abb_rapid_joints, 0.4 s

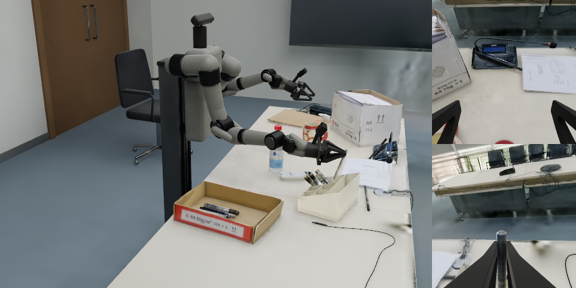R joints -2 -10 27 -99 -5 19 -39, 693 -282 236, 97 22 -7, 20 -96 -17, 9. L joints 33 49 45 -148 68 43 13, 478 334 282, 93 1 -37, 1 -100 0, 89. Torso joints 663. Base. Camera 800 -1947 858, -32 88 -34, 94 34 0
T_ROB_R: MoveAbsJ [-2.3,-9.5,26.9,-99.3,-4.9,19.1,-39.0], vmax, fine, tool0;
T_ROB_R: g_MoveTo 8.7;
T_ROB_L: MoveAbsJ [33.3,48.8,45.2,-148.3,67.7,42.9,13.1], vmax, fine, tool0;
T_ROB_L: g_MoveTo 89.2;
Set_torso [663.2];
Set_base [0.0,0.0,0.0];

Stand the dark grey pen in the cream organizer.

T_ROB_R: MoveAbsJ [1.7,-9.2,27.0,-92.8,-4.2,9.4,-39.7], vmax, fine, tool0;
T_ROB_R: g_MoveTo 2.9;
